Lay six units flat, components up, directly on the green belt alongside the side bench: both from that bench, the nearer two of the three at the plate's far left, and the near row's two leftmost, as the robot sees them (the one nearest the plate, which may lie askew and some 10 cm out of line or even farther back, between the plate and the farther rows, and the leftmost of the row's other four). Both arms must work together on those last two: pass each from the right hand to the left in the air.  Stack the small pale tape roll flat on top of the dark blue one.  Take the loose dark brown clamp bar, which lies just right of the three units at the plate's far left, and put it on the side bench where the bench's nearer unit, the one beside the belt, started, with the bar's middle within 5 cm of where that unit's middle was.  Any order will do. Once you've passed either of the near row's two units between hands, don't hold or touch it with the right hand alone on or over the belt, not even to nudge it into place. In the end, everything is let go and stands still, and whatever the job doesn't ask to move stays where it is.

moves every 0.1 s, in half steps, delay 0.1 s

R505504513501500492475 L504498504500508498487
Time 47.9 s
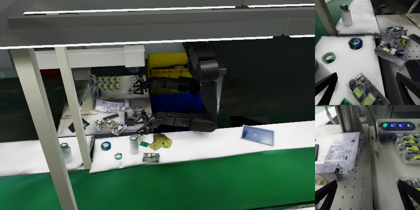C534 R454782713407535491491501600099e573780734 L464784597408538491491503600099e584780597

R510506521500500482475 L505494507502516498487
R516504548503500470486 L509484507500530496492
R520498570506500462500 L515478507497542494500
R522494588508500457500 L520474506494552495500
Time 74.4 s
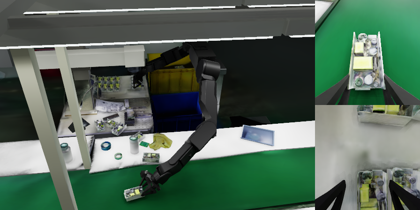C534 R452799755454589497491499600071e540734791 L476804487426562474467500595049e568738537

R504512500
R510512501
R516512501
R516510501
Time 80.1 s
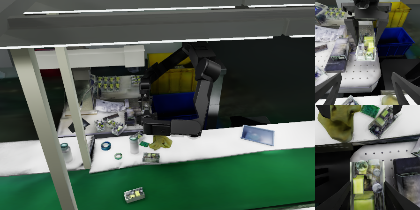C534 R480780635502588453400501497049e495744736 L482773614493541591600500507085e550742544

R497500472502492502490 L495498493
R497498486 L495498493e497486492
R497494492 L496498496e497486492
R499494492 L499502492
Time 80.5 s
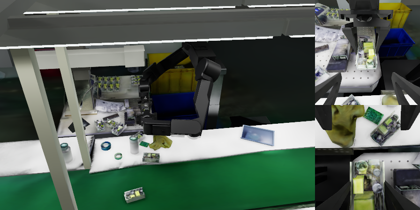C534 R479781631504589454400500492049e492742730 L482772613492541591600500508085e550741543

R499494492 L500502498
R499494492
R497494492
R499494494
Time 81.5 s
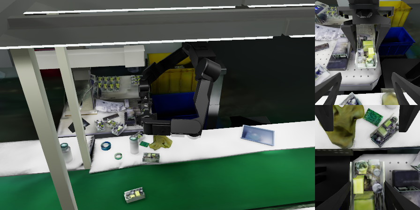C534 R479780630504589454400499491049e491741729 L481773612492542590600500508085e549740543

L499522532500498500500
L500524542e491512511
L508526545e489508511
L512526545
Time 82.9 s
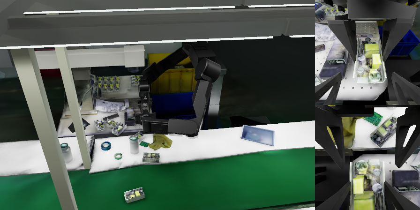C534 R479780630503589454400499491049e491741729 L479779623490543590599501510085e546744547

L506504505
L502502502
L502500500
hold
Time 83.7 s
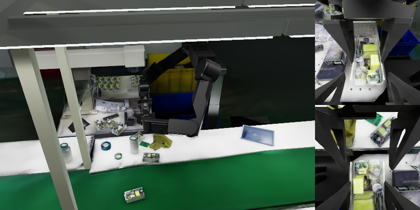C534 R479780630503589454400499491049e491741729 L480780624491543590600501510062e546744547

L500500500500500500460
L498500500500500500460
L498500500500500500460
L498500500500500500460
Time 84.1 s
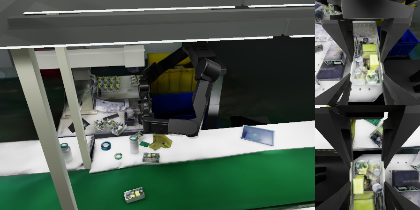C534 R479780630503589454400499491049e491741729 L480780624491543590600501509049e546744547

hold
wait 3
R500500500500500500532
R500500500500500500532
R500500500500500500530
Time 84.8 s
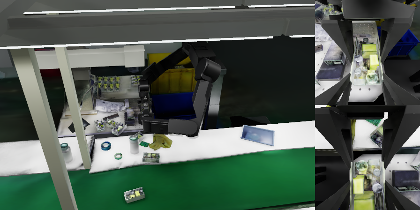C534 R479780630503589454400499491060e491741729 L480780624491543590600501509049e546745548

R500502500500500500510
hold
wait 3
R499488516 L501492484
R497476530 L503486470
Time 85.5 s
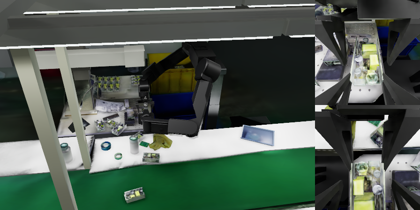C534 R479780630504589454400500491080e491741730 L480780625492543590600500509049e546744547

R492458564498506500500 L503468442500498500490
R481446595496512502500 L502456416498494500490
R474460606490528503500e529482617 L493444383498480502490
R477480598484540503500e550498615 L486436368498468504490
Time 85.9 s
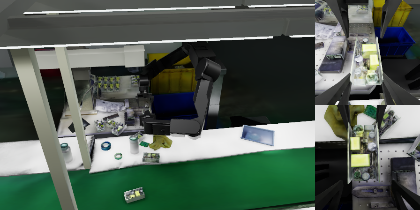C534 R478773642502588453400500497080e494739741 L482775615491542590599498511049e550738542

R487502601482546502500 L489442358496454504490e582410435
R492516604480552502500 L503454362496450502490e594410442
R492520608480554504500 L512462373496450500490
R488514605479554508500 L503460380498446500490
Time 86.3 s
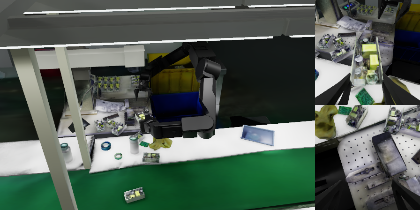C534 R472773660481581444405500531080e506741761 L478765586460542581590499544049e564723531

R486514605481554510500 L503470384498448500490
R488516607483554510500 L505480384498450500490
R488516607485556511500e606526550 L503498384498448500490
R488516605487556513500e603526538 L503508384496448500490
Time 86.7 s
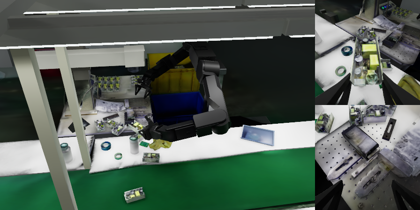C534 R467776680452570446425499566080e525745775 L477761561431542559564499577049e577709526

R492516592487550513500 L503524386498448498490
R492514588493542513500 L499536383498446498490
R492506566495532510500 L497552377500446500490e518536506
R498506548497522506500 L496562367500444500490e515562511
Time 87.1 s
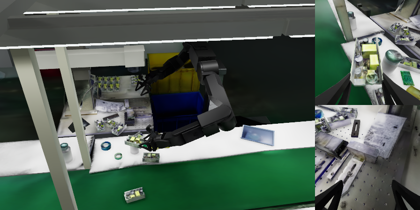C534 R464779697430560460450500587080e539750779 L476766537414543528531500595049e581705525

R500500524500510504500 L494578373502442500490
R503500512 L499588381502446498490
R501498508 L495590407500460502490
R501498508 L491594429498470502490
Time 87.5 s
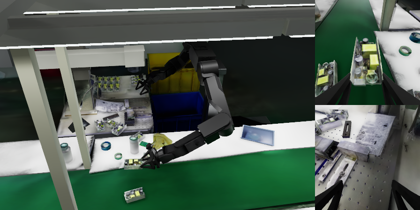C534 R463780700427558464456500590080e542750780 L476783515410543496495500600049e582719529

R501498506 L494590457500482500490
R503500506 L498584480502492500490
R501500506 L499554488
R499500506 L498532482
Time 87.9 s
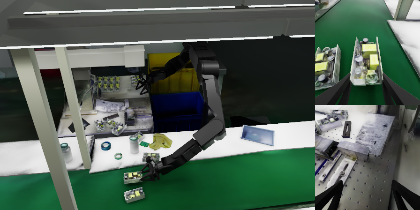C534 R464780701427558465456500590080e542750780 L475801510411543488486499599049e577732534

L495518487
L493514489
L493504491
L492500497
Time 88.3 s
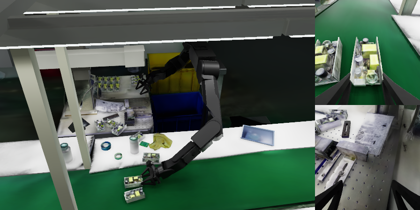C534 R464779701427558465457500590080e543750780 L476805508411543486485500599049e574735535

L492494499
L492494499
L492494499
L492494499
L494494497
L496496498
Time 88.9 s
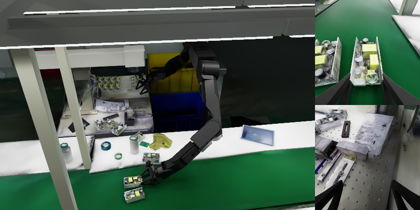C534 R464779701427558465457499590080e543750780 L475805508411543486484499599049e574736536

hold
hold
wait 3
L500500500500500500526
L500500500500500500526
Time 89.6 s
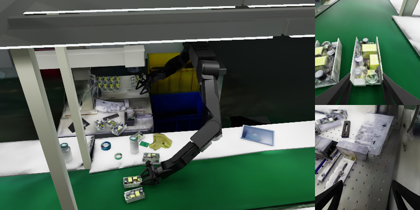C534 R464779701427558465457499590080e543750780 L474805507411543486484500599049e573736536

L500500500500500500524
L504502500500500500506
L504504500
L504504500
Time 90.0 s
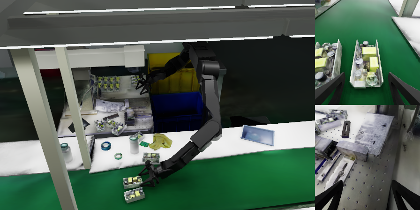C534 R464779701427558465457499590080e543750780 L474805507410542486484499599073e573735536

L504504500
L504492498
L504478500
L503450508500502498500
L503422514
L511418537499510492500
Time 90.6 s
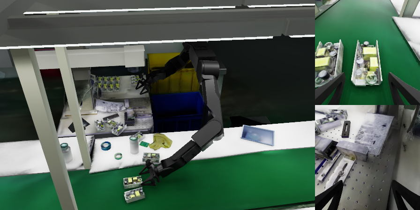C534 R464779701427558465457499590080e543750780 L475803508411544485483499599073e575734535

L518436566501516484500
L534470610504524474511
L546492633507526467511
L556504652506530462507
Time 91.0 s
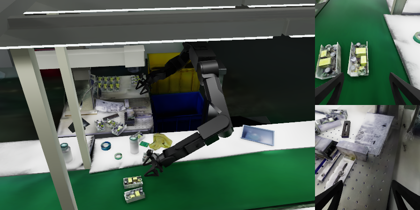C534 R464779701427558465457499590080e543750780 L482792517419558490489501599079e583720529

L558506654504530462500e515460491
L553506644503528464500e509476495
L548506629505524468500
L531498595502518480500
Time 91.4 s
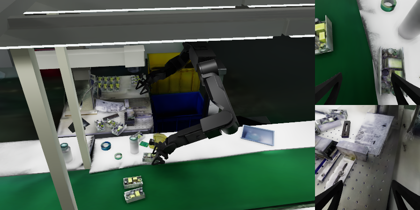C534 R464779701427558465457499590080e543750780 L493795541437578502504501600083e585714527

L524498566501514486500
L513496537501508494500
L504494518
L501494508
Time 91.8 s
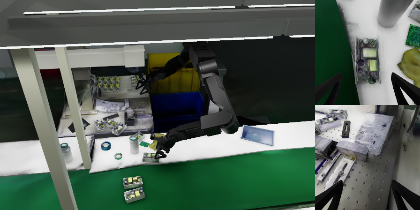C534 R464779701427558465457499590080e543750780 L497796550444583506511500599083e585713527

L501494508
L501496508
L499496506
L502500504
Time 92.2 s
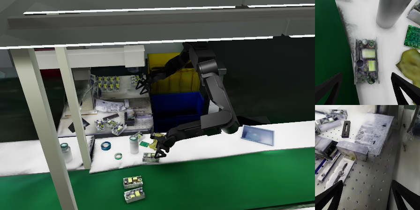C534 R464779701427558465457499590080e543750780 L497795551444583507512500599083e585713527

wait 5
L492510499500498500500
L486520499500496500500
L478528496502494500500
L479536492502492500500
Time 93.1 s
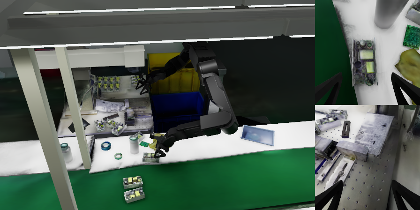C534 R464779701427558465457499590080e543750780 L496796552444583507512500599083e584715528

L479538488500492500500
L479538490
L477536492
L479534492
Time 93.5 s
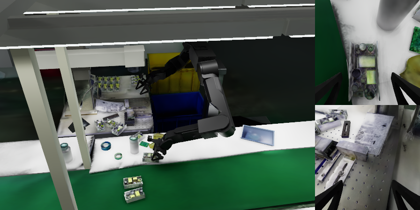C534 R464779701427558465457499590080e543750780 L492802552444583506511500599083e583722530

L487522491
L493512491
L499508492
L497508492
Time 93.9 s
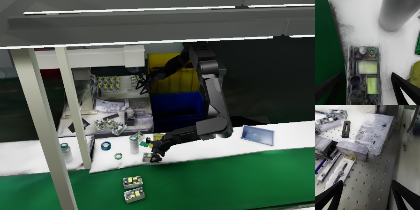C534 R464779701427558465457499590080e543750780 L490804552444583506510500600083e581725531

L497508492
L497506492
L496504496
hold
hold
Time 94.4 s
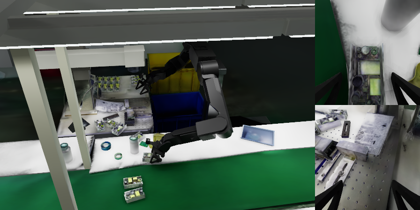C534 R464779701427558465457499590080e543750780 L490805551444583505509500600083e581726531

hold
hold
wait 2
L500500500500500500460
L500500500500500500460
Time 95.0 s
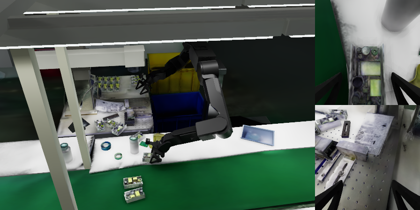C534 R464779701427558465457499590080e543750780 L490805551444583505509500600083e581726531

L500500500500500500460
L500500500500500500460
L502500500500500500460
L502500500500500500460
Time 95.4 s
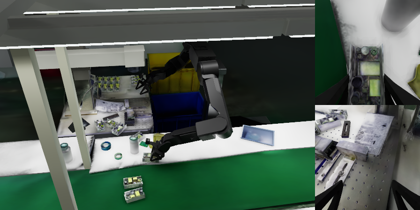C534 R464779701427558465457499590080e543750780 L490805551444583505509500600049e581726531

L502500500500500500460
L502486500
L502472500
L498444498
L490414495
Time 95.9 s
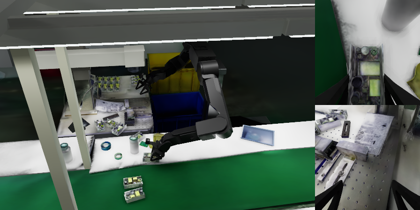C534 R464779701427558465457499590080e543750780 L490805551445583505508499600049e581726531

L462408474498498504490
L442422458500494504490
L410450429499486506490
L391472396497478506490
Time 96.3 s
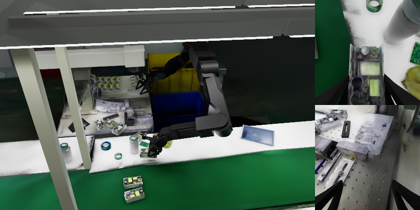C534 R464779701427558465457499590080e543750780 L486792548447585505507499600049e580719529

L403514401500476504490
L425544417500478502490
L461568446500486498490
L481574468500492498490
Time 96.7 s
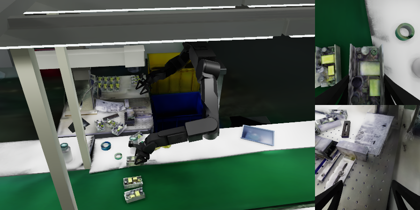C534 R464779701427558465457499590080e543750780 L466794530444583497494500600049e568728532

L496558482
L499540488e491526515
L495522493e495520512
L492516495504496504490
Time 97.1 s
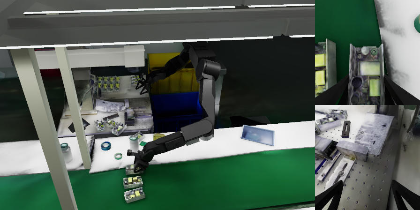C534 R464779701427558465457499590080e543750780 L465805528446584495493501600049e563734536

L501510494
L501500492
L499496494
L501496494
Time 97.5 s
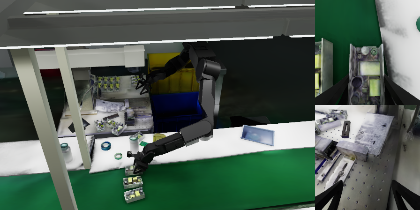C534 R464779701427558465457499590080e543750780 L465807528445583496492500600049e562736537

L499496494
L499496494
L499496494
L499496494
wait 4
L498498502500500500526
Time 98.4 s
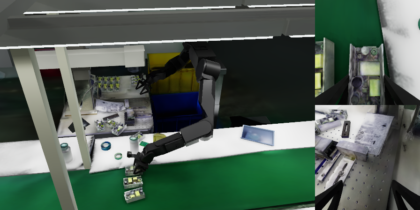C534 R464779701427558465457499590080e543750780 L465807528445583496491500600049e562736537

L498498502500500500526
L498498502500500500524
L502500502500502500506
hold
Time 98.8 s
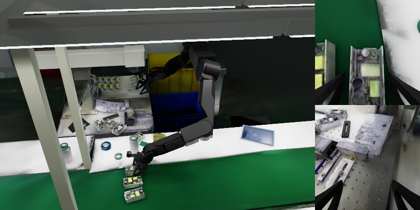C534 R464779701427558465457499590080e543750780 L465807528445583496491500600073e562736537

L504504502
L502504504
L502492502
L502478502
L505452509500500500500
L507424513500498502500
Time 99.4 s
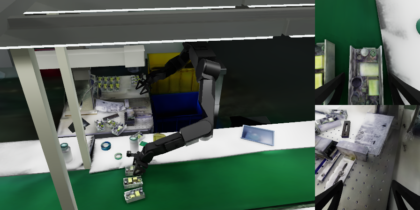C534 R464779701427558465457499590080e543750780 L465805528445584496491499600073e563735536

L532424541498494502500
L553438575498488502500
L575464623502488502508
L579474644504486502508
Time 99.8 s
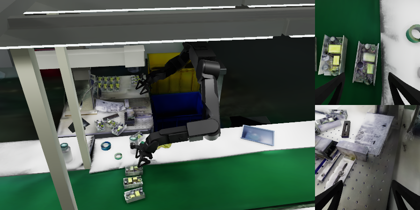C534 R464779701427558465457499590080e543750780 L472792532446583486476502597074e572732534

L578482654504484502505
L569486661506484505500e524570540
L548492675510480503500e481592558
L534500680512474501500
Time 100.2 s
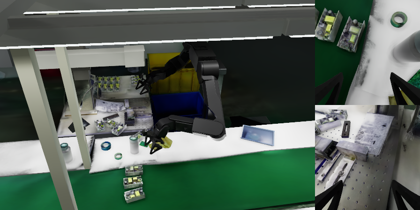C534 R464779701427558465457499590080e543750780 L487788553450582472457504590080e576740539

L484494677510476503500
L446486666508476505500
L422498643504476502500e499716831
L415520619498476496500e561730925
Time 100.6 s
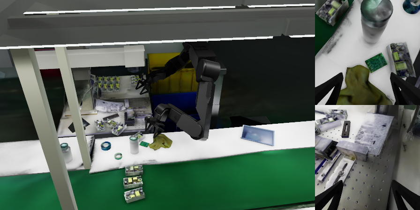C534 R464779701427558465457499590080e543750780 L483783585451580466442499581080e555755557

L466564581511448487500e584698916
L488604563513446471500e540612847
L500614542515464469500e514542718
L501596530514488479500
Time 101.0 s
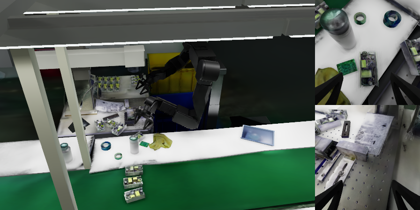C534 R464779701427558465457499590080e543750780 L470786601457580458427496568080e556780605

L506540476495496493500
L510518483496498496500
L508512499
L508512499
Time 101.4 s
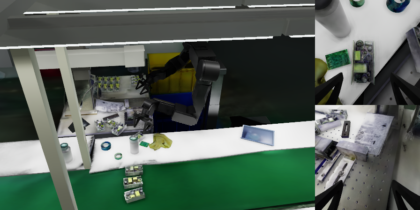C534 R464779701427558465457499590080e543750780 L469793602461582458425498566080e556780615

L508512499
L508512499
L506510499
L504508498
L502504498
hold
